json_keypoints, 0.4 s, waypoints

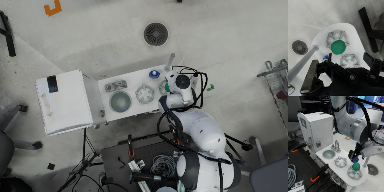R 596 -168 205, 0 1 -100, -90 43 0, 87. Camera 497 21 1503, 7 -1 -100, -19 -98 -1
{"arm": {"points": [595.3, -169.3, 325.1, 644.1, -191.4, 205.0, 547.1, -145.1, 205.2]}}

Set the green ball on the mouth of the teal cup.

{"arm": {"points": [595.3, -169.2, 326.1, 643.6, -192.3, 205.9, 546.4, -145.6, 206.3]}}
